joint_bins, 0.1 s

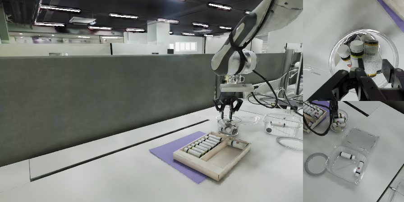R joints -14 47 -10 -90 12 136 15, 647 -275 85, 0 0 -100, 69 72 0, 31. Camera 185 518 376, 79 -57 -23, -59 -81 -3

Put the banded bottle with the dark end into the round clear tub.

128 124 127 127 127 125 128 95
